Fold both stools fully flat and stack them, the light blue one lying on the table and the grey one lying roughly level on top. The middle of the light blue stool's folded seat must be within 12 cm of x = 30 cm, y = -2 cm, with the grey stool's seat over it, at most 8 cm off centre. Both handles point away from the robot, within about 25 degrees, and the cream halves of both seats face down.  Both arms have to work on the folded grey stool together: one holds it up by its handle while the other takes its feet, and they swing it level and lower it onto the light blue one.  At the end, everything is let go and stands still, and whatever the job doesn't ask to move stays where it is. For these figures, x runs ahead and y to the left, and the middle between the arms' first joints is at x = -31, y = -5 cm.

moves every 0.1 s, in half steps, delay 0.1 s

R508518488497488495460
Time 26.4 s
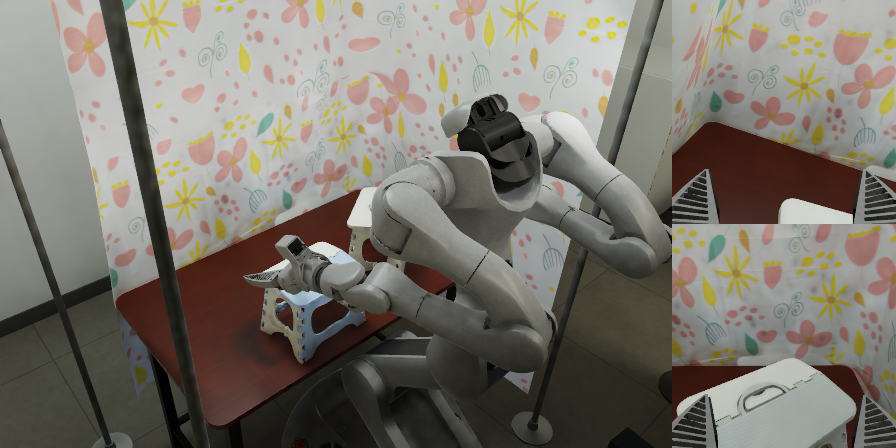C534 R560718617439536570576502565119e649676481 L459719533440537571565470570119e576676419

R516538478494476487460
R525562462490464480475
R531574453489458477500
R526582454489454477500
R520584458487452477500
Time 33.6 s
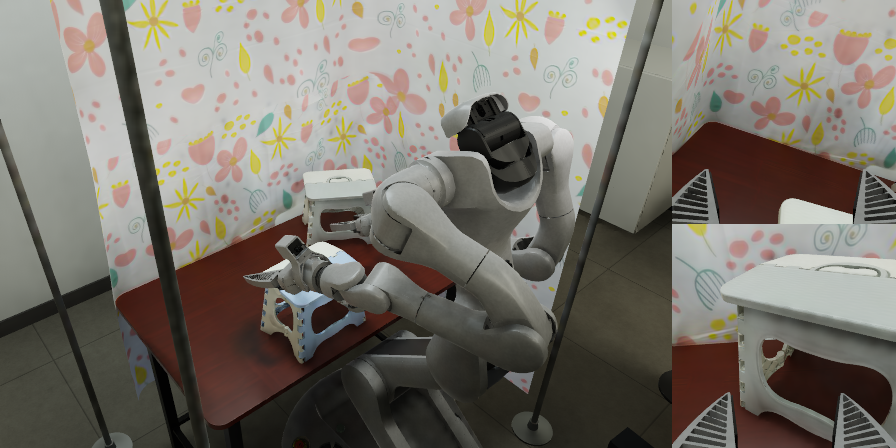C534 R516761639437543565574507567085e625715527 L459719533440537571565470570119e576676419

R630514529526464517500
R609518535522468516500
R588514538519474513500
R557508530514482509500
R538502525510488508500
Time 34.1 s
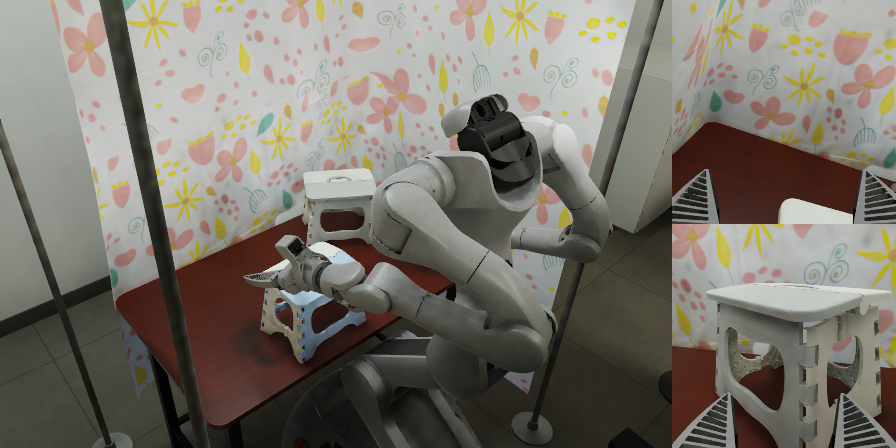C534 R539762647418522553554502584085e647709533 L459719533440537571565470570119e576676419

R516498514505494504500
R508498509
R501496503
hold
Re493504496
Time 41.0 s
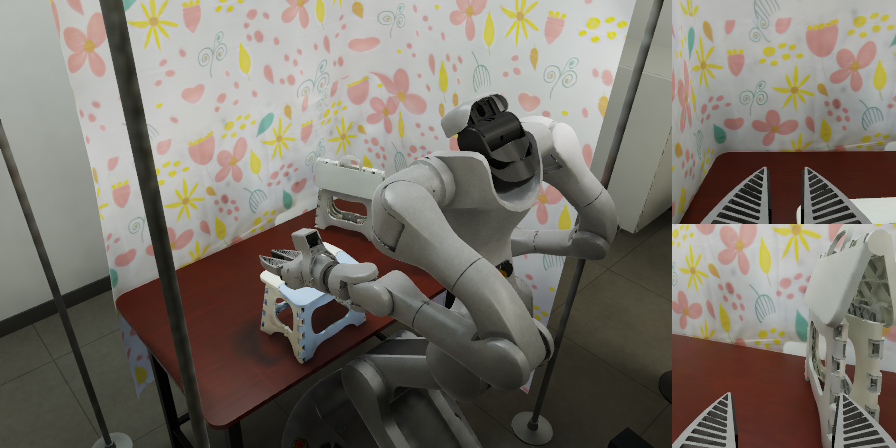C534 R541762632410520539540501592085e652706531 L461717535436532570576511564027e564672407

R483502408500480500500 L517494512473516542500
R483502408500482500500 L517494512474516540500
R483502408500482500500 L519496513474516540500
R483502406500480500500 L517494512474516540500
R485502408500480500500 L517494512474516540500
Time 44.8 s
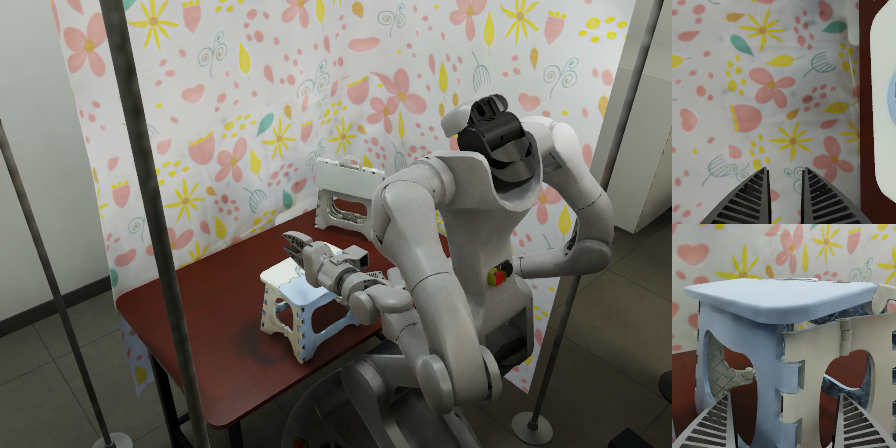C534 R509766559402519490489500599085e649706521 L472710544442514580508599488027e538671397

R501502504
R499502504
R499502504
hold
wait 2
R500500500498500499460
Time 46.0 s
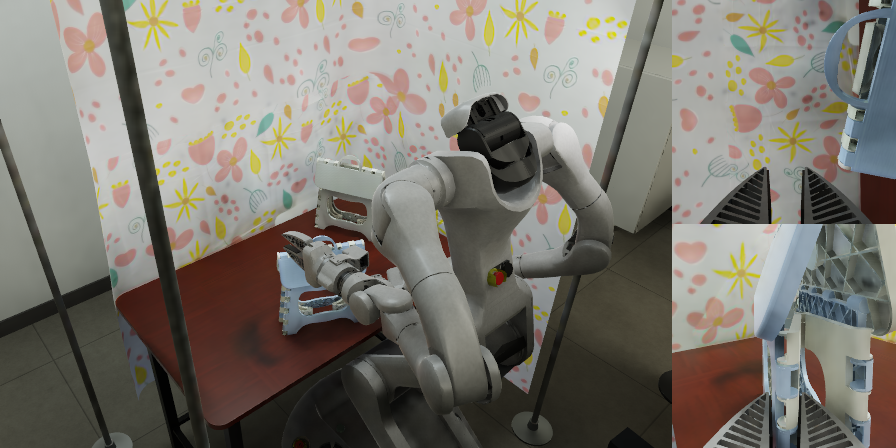C534 R509766559403520490490501599020e649707522 L472710544442514580508599488027e538671397

R502498501500500500481
R500498500500500500481
R500498500500500500481
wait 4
R492498506494496498490 L503504516497502497500
R484494511489492496490 L504508533491506495500
R471488522483488494490 L507508555490510492500
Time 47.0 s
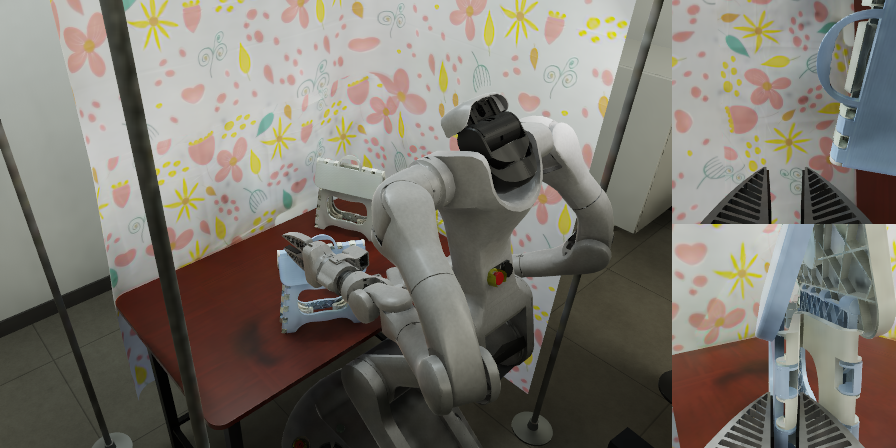C534 R508766559403521486487506599020e648708525 L472712546443519580510598484027e536674399

R465484528479486493490 L510506569488512492500
R462486531479484493490 L510504575486512491500
R461486533479484493490 L509502575486512491500
R461492535479484493490 L508500577488512492500
R459494533479484493490 L508498577487512494500
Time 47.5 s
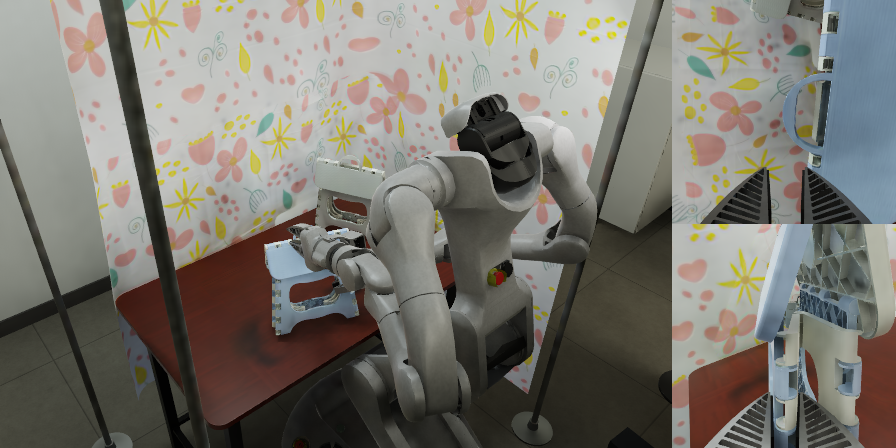C534 R500764565408523469475527593020e640713538 L474717562453536581518593469027e529689409

R463496528483486494490 L505494567489512494500
R468496525485490495490 L502492558493510496500
R477498518489492496490 L502494543497506497500
R482496511492494497490 L504498531497504497500
R488496504 L504500518
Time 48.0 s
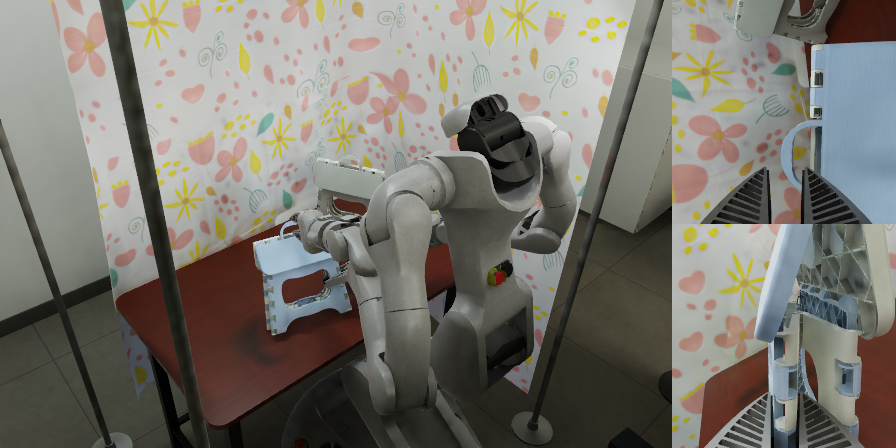C534 R494764570412523458469539587020e630716549 L475718573460544580520590461027e521702421

R493496502 L503498509
R496498499 L504500506
R497498497 L505502504
R497498497 L505502504
R497498497 L505502504
R496498499 L505500504
L503500503
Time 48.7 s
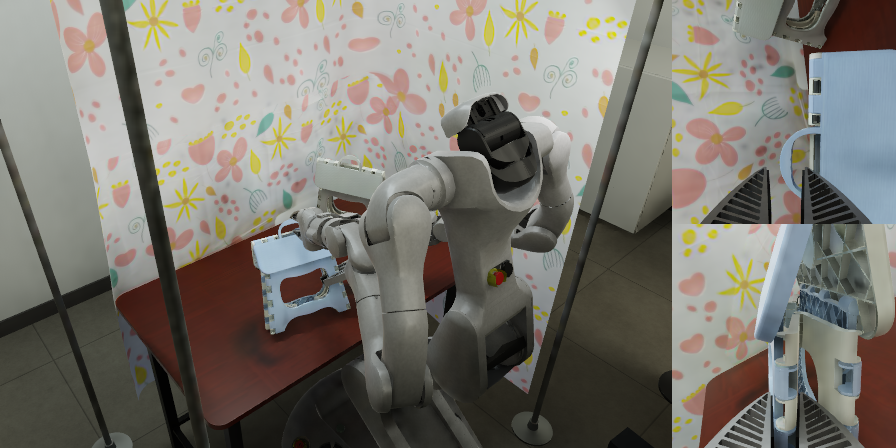C534 R494764570412522458469540586020e628716550 L475718574460545580520590460027e520704424

hold
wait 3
L495506509
L488512517
L481516532
L476518540
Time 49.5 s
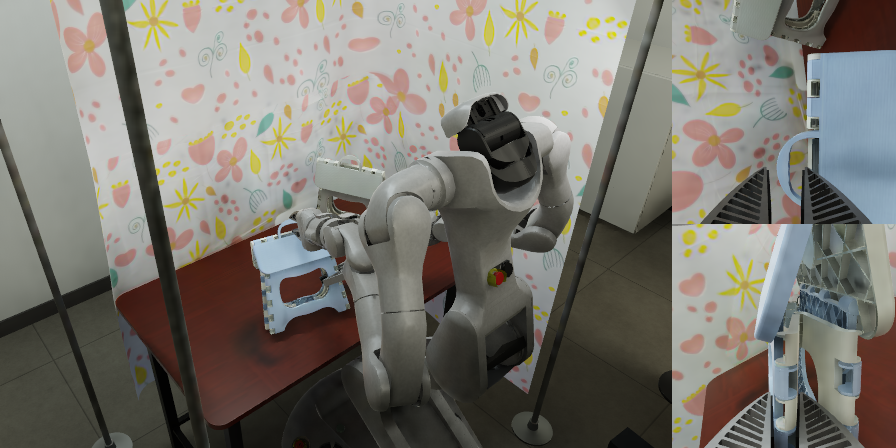C534 R493764570412522458469540586020e628716551 L474720576461545580520589460027e519705426

L479514537
L483510532
L490508524
L492506516
L497502508
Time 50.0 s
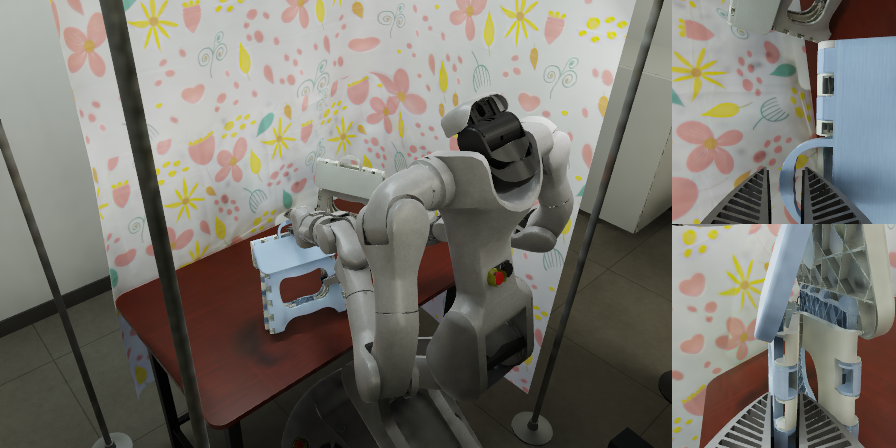C534 R493764570412522458469540586020e628716551 L469723584460544580520590460027e515709434

hold
hold
hold
hold
R500500500500500500514 L500502500499502502473
R500500500500500500507 L500500500499500502473
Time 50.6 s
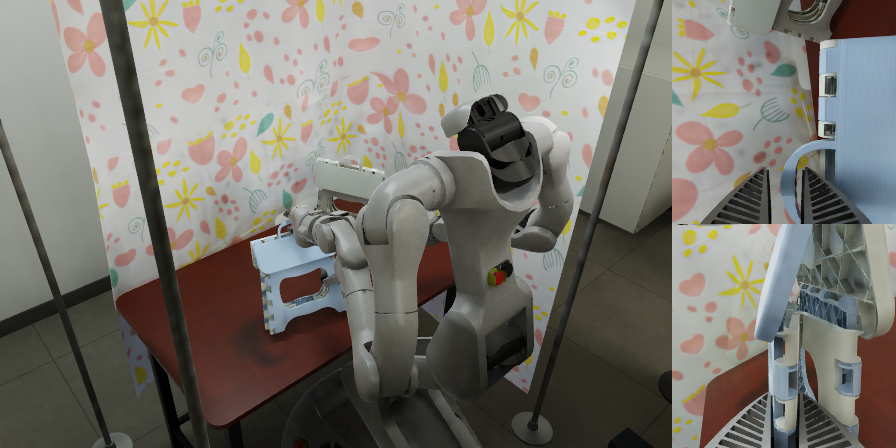C534 R493764570412522458469540586020e628716551 L469723585461545580520590460021e515709434

R502502501500500500506 L498498499500500500486
R502502501 L498498499500500500486
L496496499500500500486
L498496499
hold
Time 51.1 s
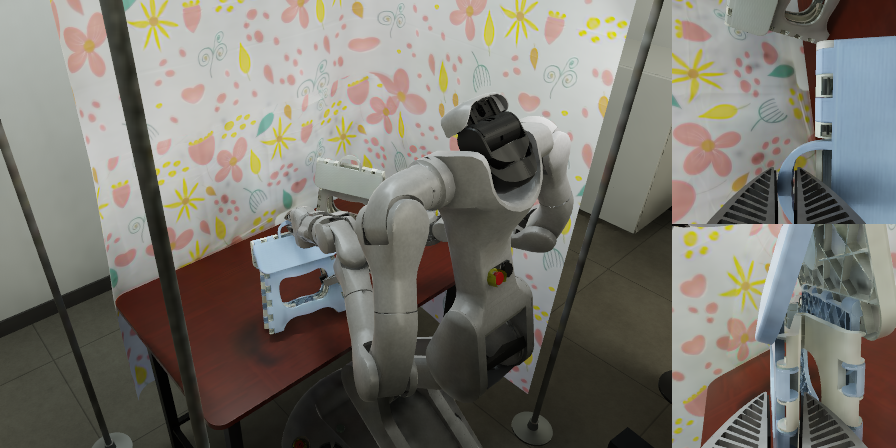C534 R493764570412522458468540586026e629716551 L469723585461545580520589460015e515709434

hold
R523496512
R547490522
R577482534
R593480538
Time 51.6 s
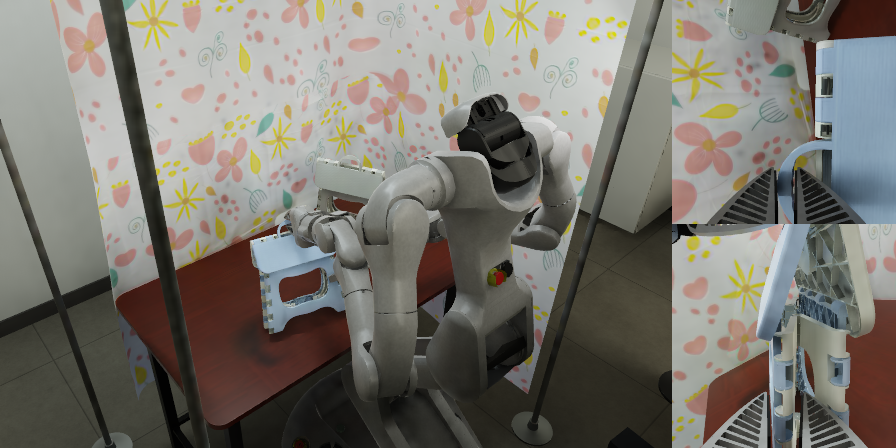C534 R501761574412521458469540586026e633715550 L469723584461545580520589460015e513710437

R583484528506504502500 L486510529494500498490
R567486514511510506500 L472520558487500496490
R545486498511514510500 L459526583484500492490
R529490489513516513500e546482444 L456534593482500492490
R522490486516516514500e539482439 L455544595482500492490
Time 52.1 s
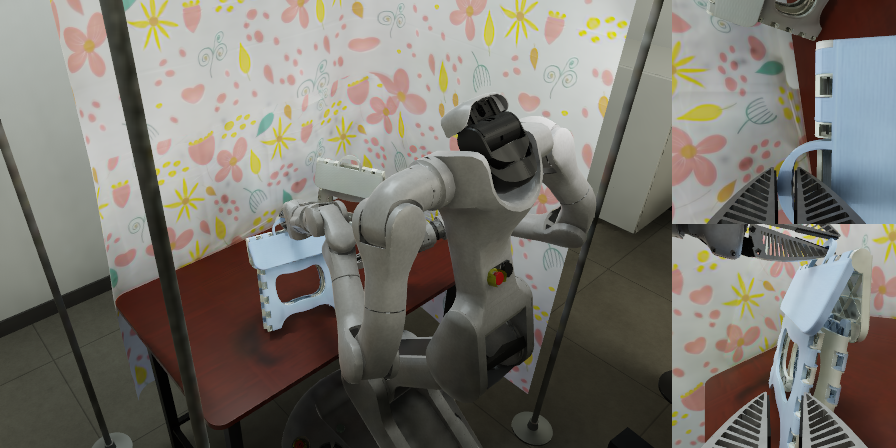C534 R515756579407518468474530592026e646710544 L463730597463556574524583450015e506713454

R522490486517518512500 L458550593484500492490
R521488488515518511500 L460558586484500492490
R519488487514516513500 L465564579482502492490
R518488491514516513500 L467574571478502490490
R519492494515518511500 L471580566476500490490
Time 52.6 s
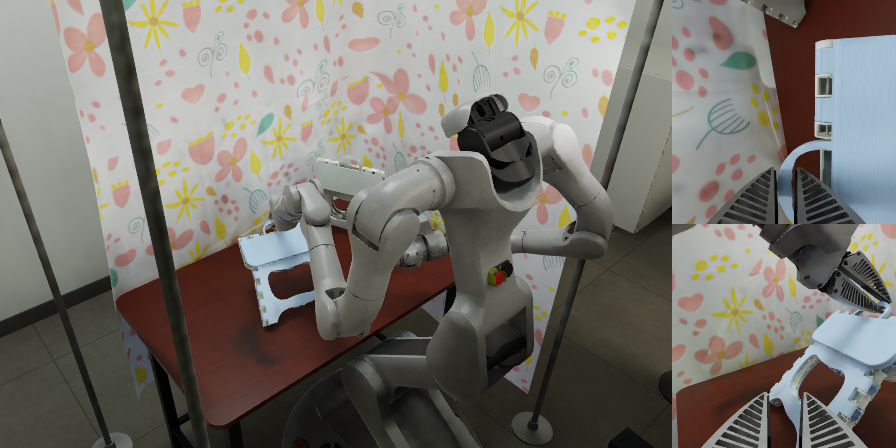C534 R518752577402511482484515598026e651707532 L454745615468569565530572438015e495712479

R519492494515516511500 L474588557475500487490
R519492494513516511500 L479592550475500487490e457448595
R516494497510514508500 L484598541473500487490
R512496496508510507500 L483600532471498486490
R509500499505506504500 L489586521472500489490
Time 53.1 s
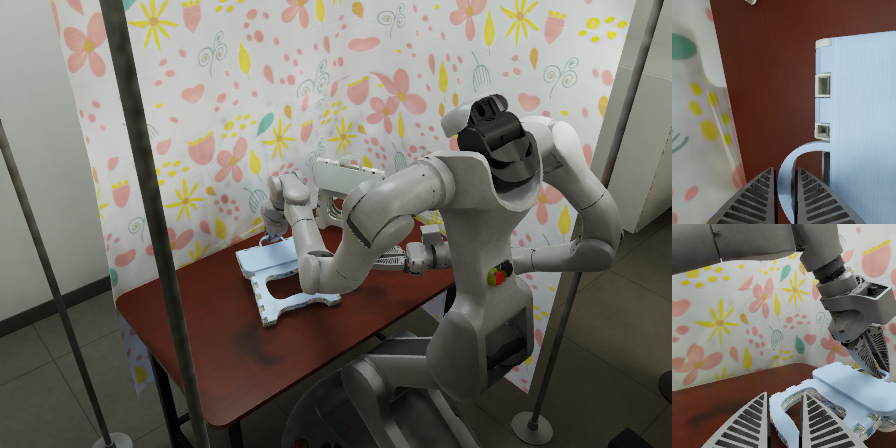C534 R522749575400502496496501600026e650705521 L448773627478587545538550422016e486699504

R504502499 L496572518476502490490
R503504499 L498548512482500492490
R503504499 L499530508487500494490
R503502499 L504510508
R503502499 L503500505
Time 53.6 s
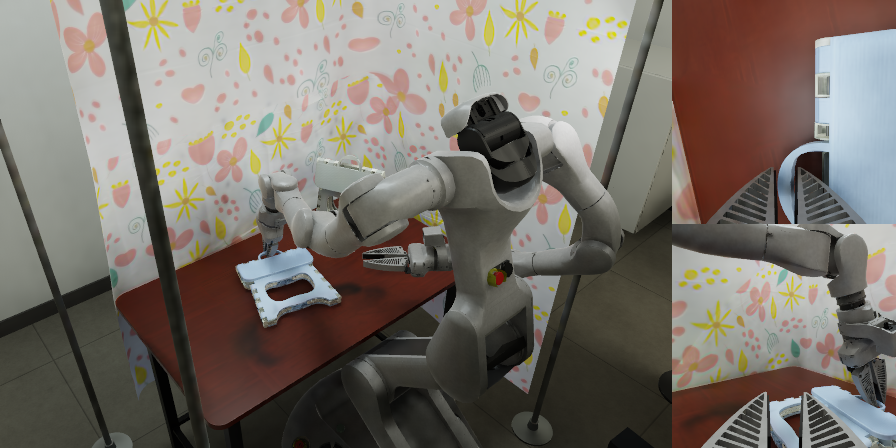C534 R522749575400502498498500600026e650705519 L447784629484593532541536416016e483684520

L503500503
L504502501
L504502501
L504504501
hold
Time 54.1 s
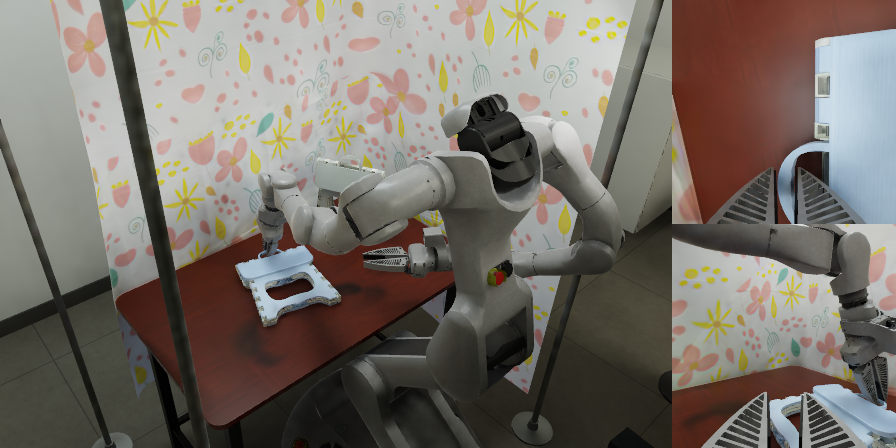C534 R523749575400502498498500600026e650705519 L447784630484593532541536416016e482683521

hold
hold
hold
L501500498500500500514
L501500498500500500513
L501500498500500500512
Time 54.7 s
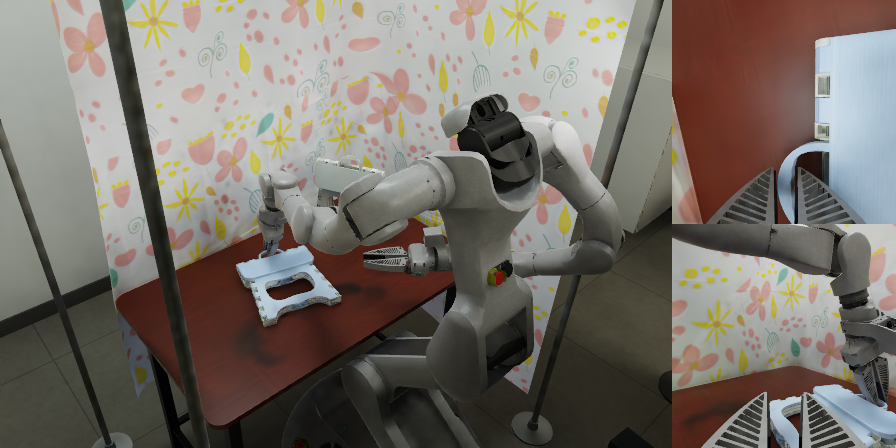C534 R523749575400502498498500600026e650705519 L448784630484593533540536416025e483683521

L499504496
L499504496
L499504496
L499504496
L504476487
L510446476
L523422482516510501500
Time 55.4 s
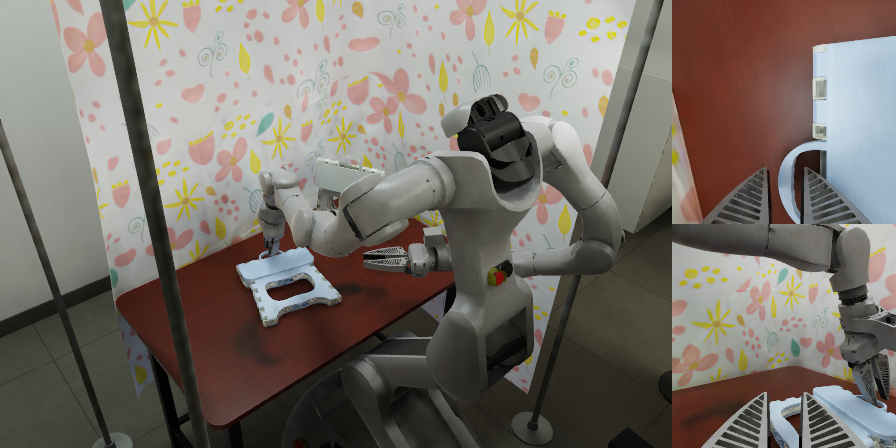C534 R523749575400502498498500600026e650705519 L449779628485594532540535415027e482688515

L534412488533520503500
L542426487537528502500
L544438488537530502500e489548382
L544440496539528503500e485530394
L539440496539528503500
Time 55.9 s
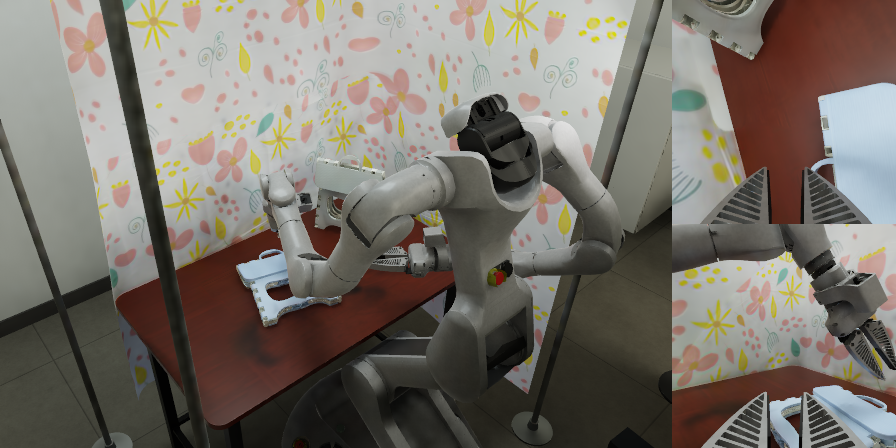C534 R523749575400502498498500600026e650705519 L459760628493580559524559423027e482701494

L549438504539528503500
L559438512539528503500
L574434525538528500500
L580430531538530500500
L586426540540530501500
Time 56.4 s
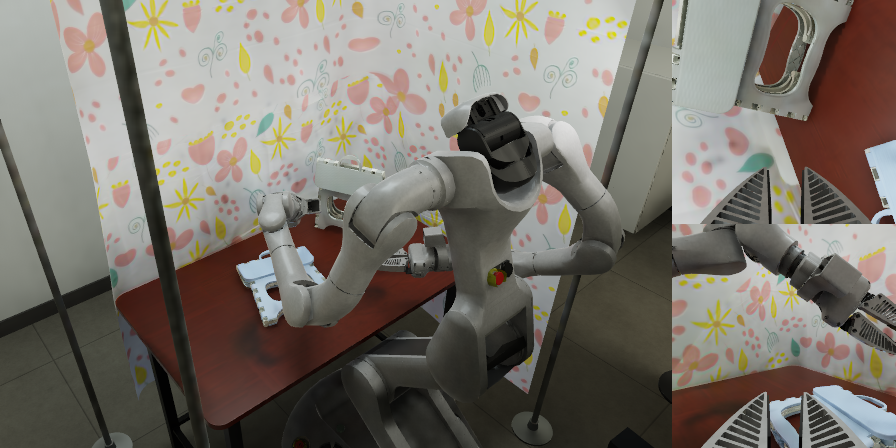C534 R523749575400502498498500600026e650705519 L477741633513552584505585447027e481704478

L588430540539528503500
L591428543540528501500
L588424545540528501500
L585428556535526501500
L584434569533524503500
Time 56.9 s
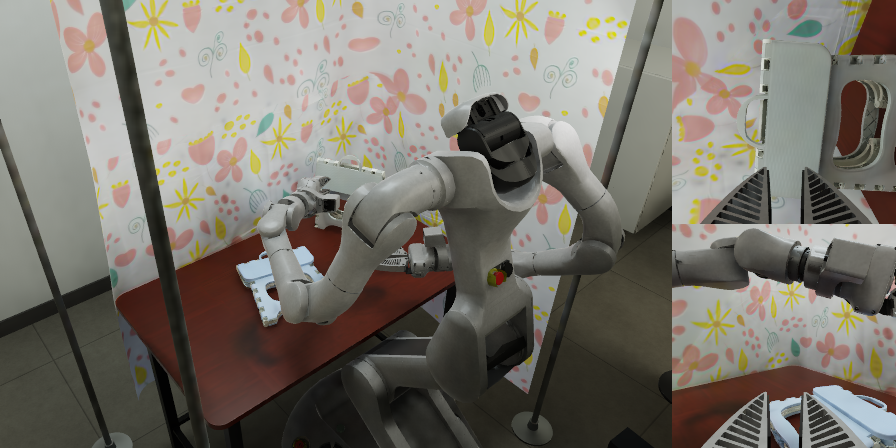C534 R523749575400502498498500600026e650705519 L500725644535522591496597478027e480703483

L561452575521514501500
L541470577508504501500
L524480561
L512482544
L502488524
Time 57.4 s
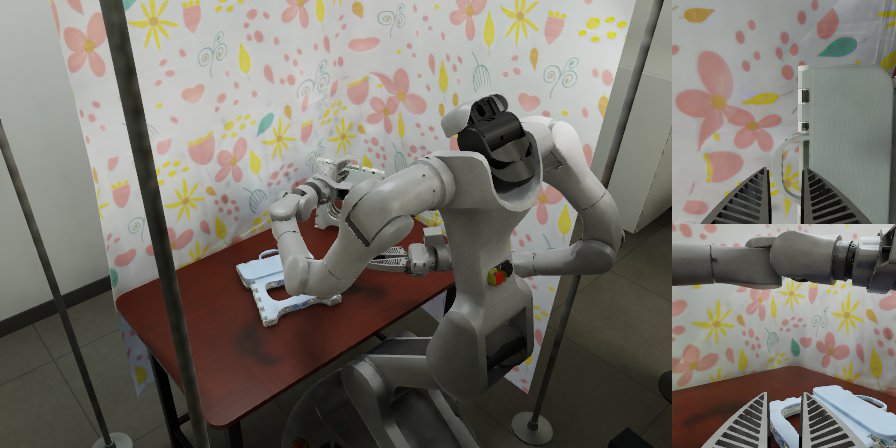C534 R523749575400502498498500600026e650705519 L511720658540515590494599486027e480699497

L500490513
L496492507
L496492505
L497494503
hold
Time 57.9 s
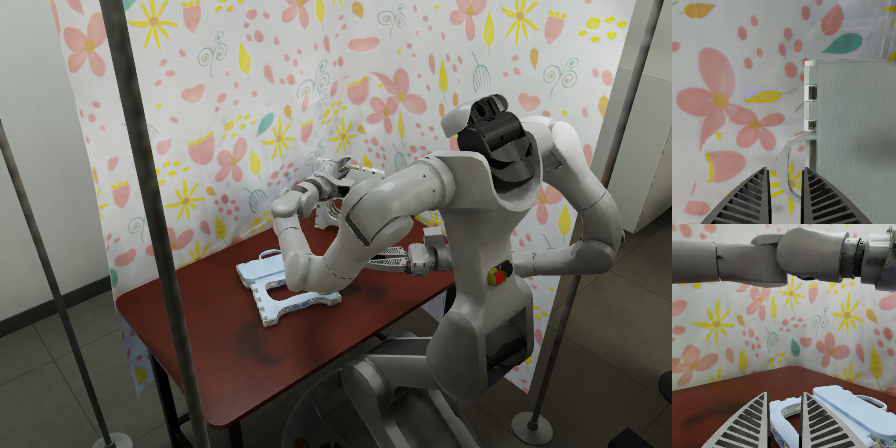C534 R523749575400502498498500600026e650705519 L511719659540515590494599487027e480698500

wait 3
L502500513
L504502525
L510506539
L513504549501500498500
L514500545
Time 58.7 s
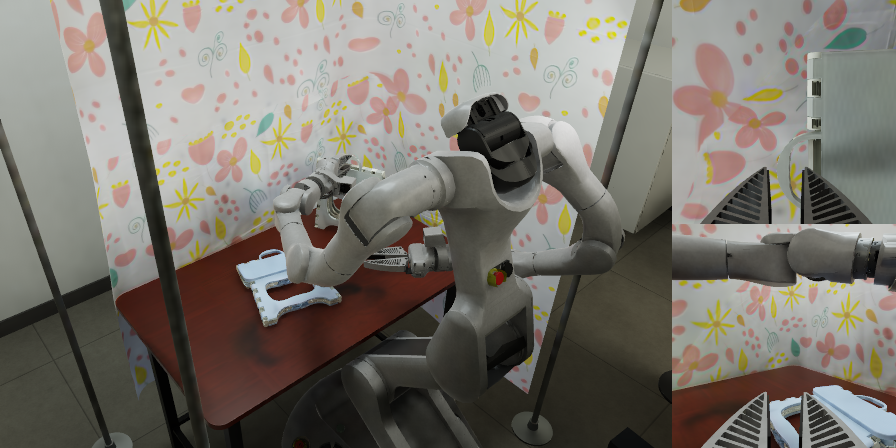C534 R523749575400502498498500600026e650705519 L512720666540514591494599487027e481695505

L513500538
L511500525
L507500517
L504502508
L501504503
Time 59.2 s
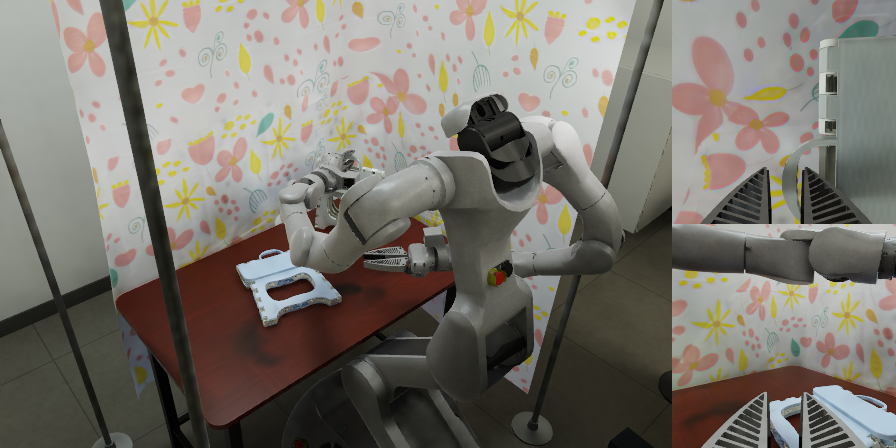C534 R523749575400502498498500600026e650705519 L515719672540513591495599488027e482691512

hold
hold
hold
hold
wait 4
L500500500500500500473
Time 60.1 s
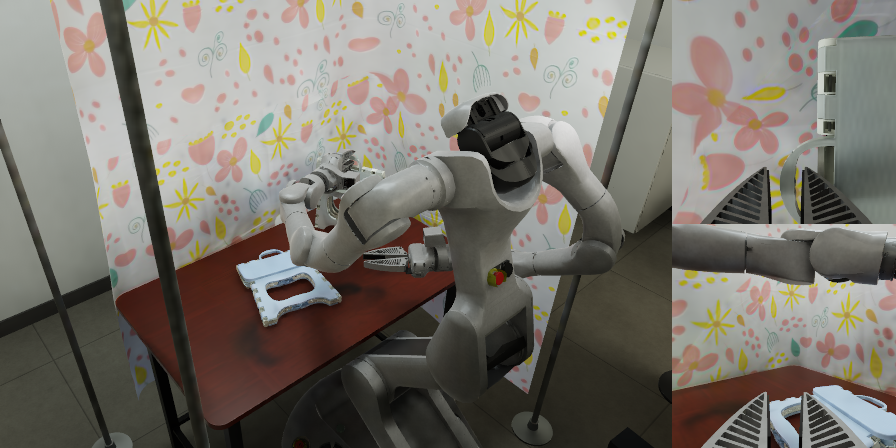C534 R523749575400502498498500600026e650705519 L515720672540514591495599487027e482691512

L500500500500500500473
L500498500500500500486
L500496500500500500486
L500498500500500500486
hold
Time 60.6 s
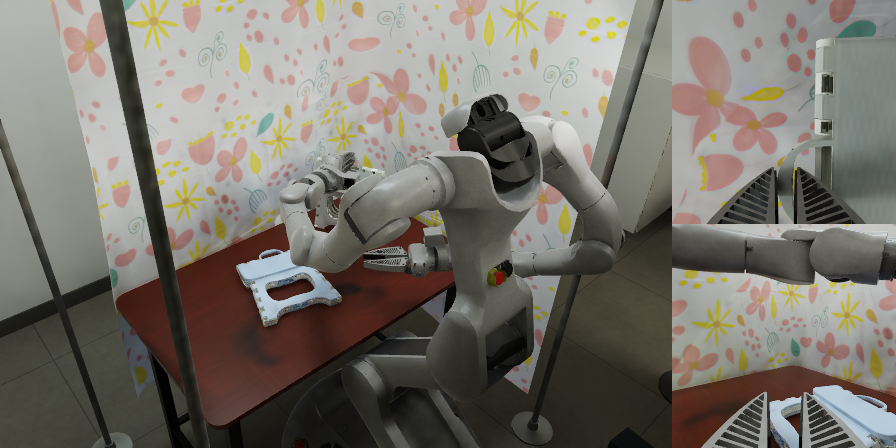C534 R523749575400502498498500600026e650705519 L515720672540514590494599487014e482692511

hold
L494472494500498500490
L489448488498496499490
L467438459498488499490
L447448432497482501490
L436460415496480501490
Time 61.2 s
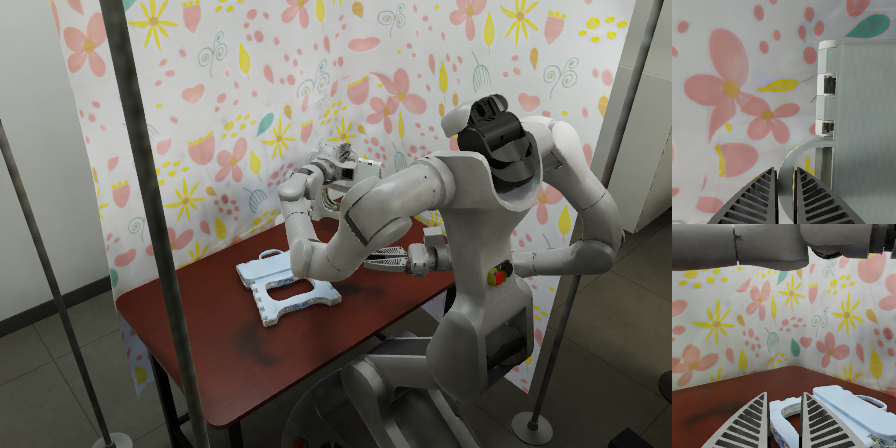C534 R523749575400502498498500600026e650705519 L508708666533515593495599485014e483698502

L437468411496480501490
L437466411496478501490
L439468412496478501490
L442466411496480501490
L444464409496480501490
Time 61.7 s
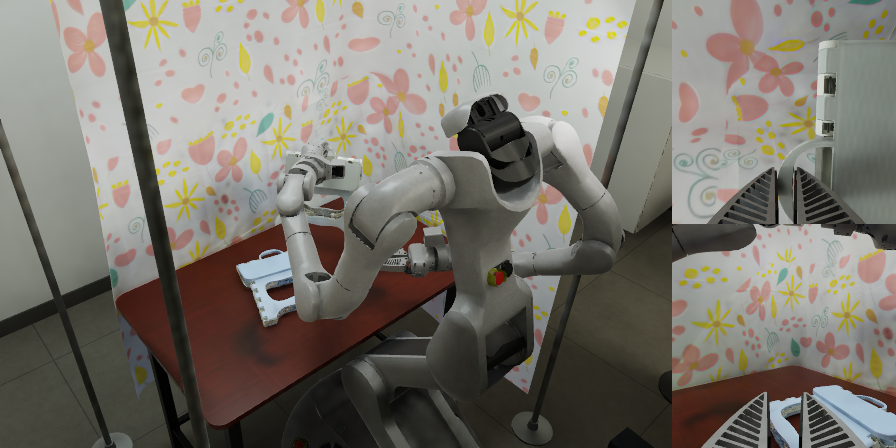C534 R523749575400502498498500600026e650705519 L490698644514519597497598481014e487708480

L447462406496480499490
L452462406496480499490
L456462405496480501490
L459460404496482501490
L457460403496482499490e512498439
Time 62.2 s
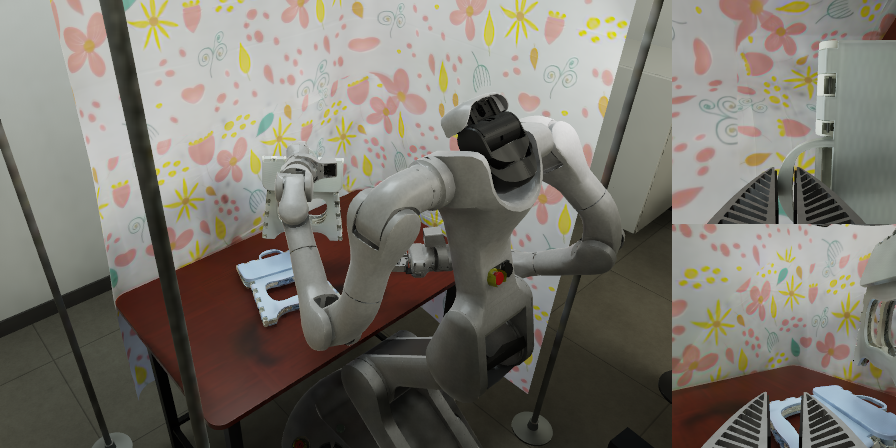C534 R523749575400502498498500600026e650705519 L478688623498522597500597478014e492711466

L456462405496482499490
L464468418496484501490
L471472431496486501490
L482480454498490499490
L487486468498494499490e486486472
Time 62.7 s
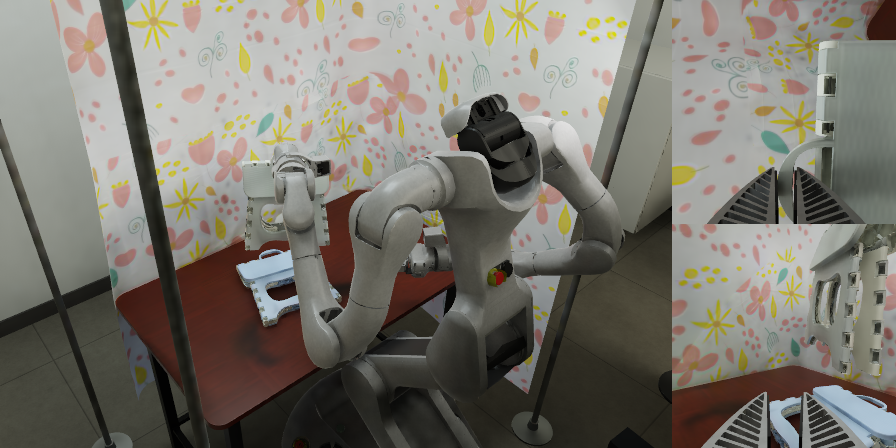C534 R523749575400502498498500600026e650705519 L468679603485525596504597475014e495710454

L494496485e484486480
L496500494
hold
hold
hold
R487498519492496506540
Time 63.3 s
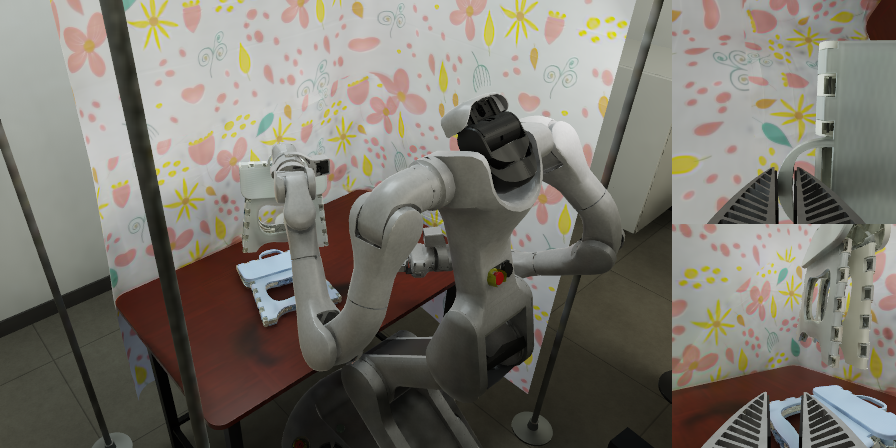C534 R523749575400502498498500600026e649706520 L466678600483526595505597474014e493709452

R475496538486494510540
R455492563478490514540
R446488579473486518540
R439486587472486520540
R436484590474488521524
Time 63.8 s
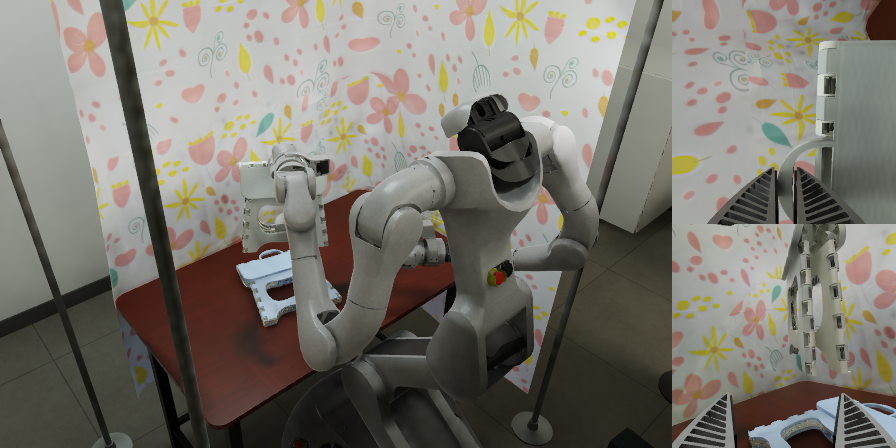C534 R514749589401489490488521597101e636713534 L466678600483526595505597474014e493709452

R421480566480490516509
R404474546488494511500
R411472519494496506500e446504541
R425476504e468502525
R451484502
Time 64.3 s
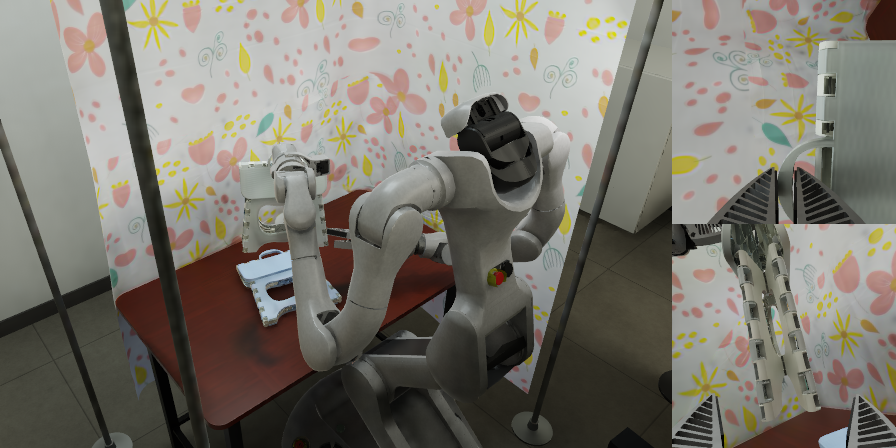C534 R496745598403480487481530593108e618718548 L466678600483526595505597474014e493709452

R466488501
R480494496
R491496497
R494498498
R496498499
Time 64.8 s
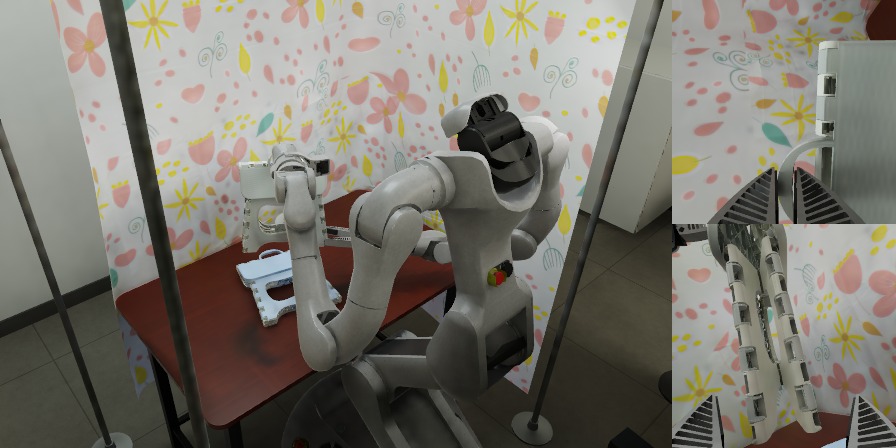C534 R492744598403479487481530593108e616718549 L466678600483526595505597474014e493709452

R496498499
R497498497
hold
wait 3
R502498488500500500460
R504494476500500500460
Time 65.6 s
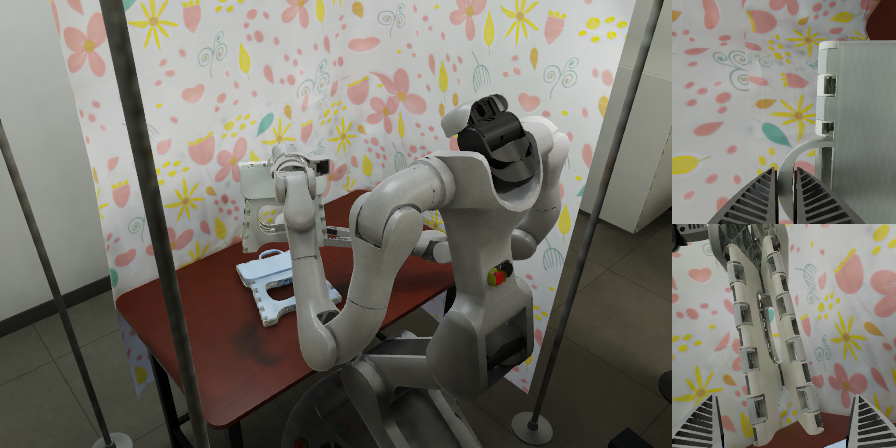C534 R491743598403479486481530593100e616718548 L466678600483526595505597474014e493709452

R510496459500500500460
R513498448500500500460
R513498449500500500464
R512496458498500499486
R509498467500500500492
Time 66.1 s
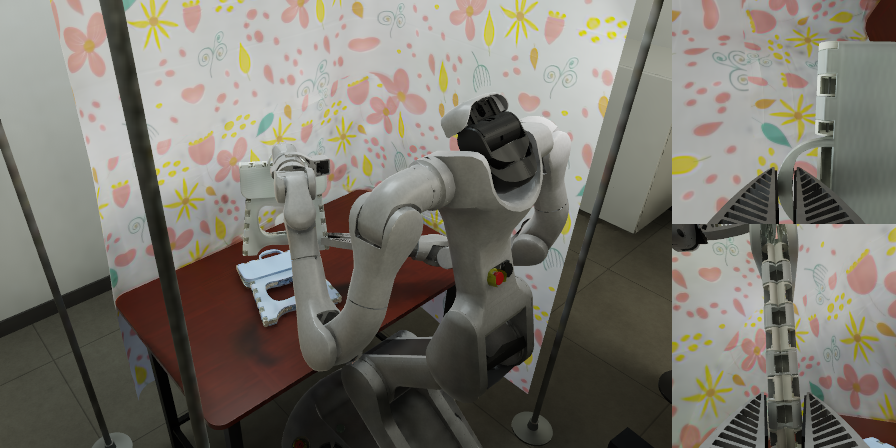C534 R493742589403479487481529594030e621718543 L466678600483526595505596474014e493709452

R507500473500500500492
R506502483500498500492
R504502487e510498501
R504502489
R504502495
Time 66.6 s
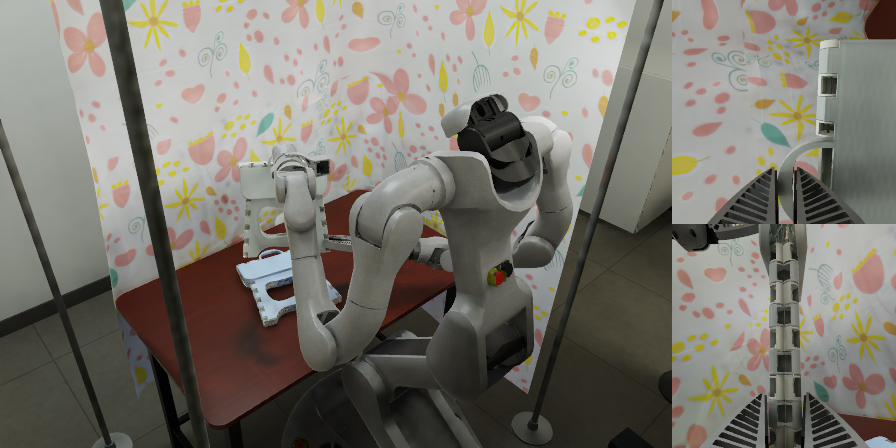C534 R493741586403479487481529594030e624717540 L467679600483527595505596474014e493709452

R501502496
R501502496
R501502496
R501502496
R501502496
R501502496
R505508491491498497490 L492510510501498498490
R509514486484498492490 L487524521501494496490
R515526482474496489490 L480544533496492494490
R518532479470494488490 L478556541490492492490e480498535
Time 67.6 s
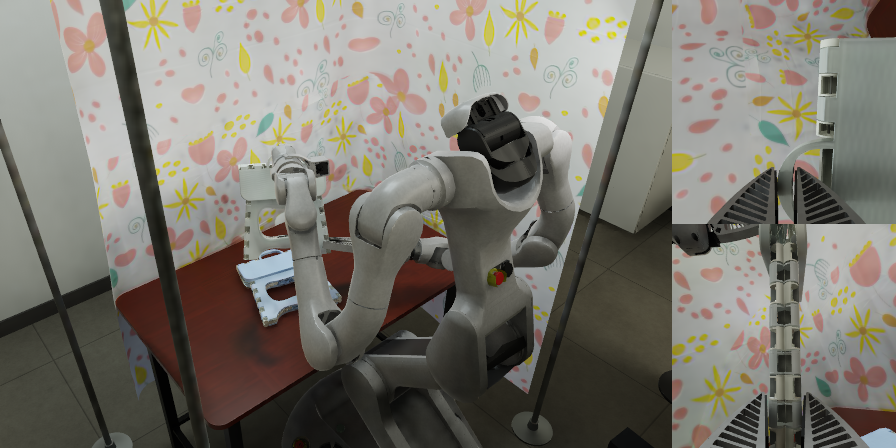C534 R494742585403481487481536591029e627717540 L465682603481527594507596474015e493709454

R518532479468494487490 L476564545484494490490e464490545
R516532478467494487490 L475566542480494491490
R515530480468494487490 L476568538477494492490
R517530482468494487490 L479568537480494491490
R516530484470494488490 L480570533480494491490e463480547
